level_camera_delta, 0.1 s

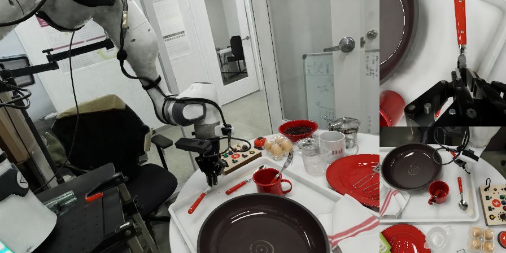R -51 473 667, -16 97 -19, -72 1 70, 16. Camera 551, -10 35 93, 96 27 0

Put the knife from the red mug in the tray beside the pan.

R495522501499505503485
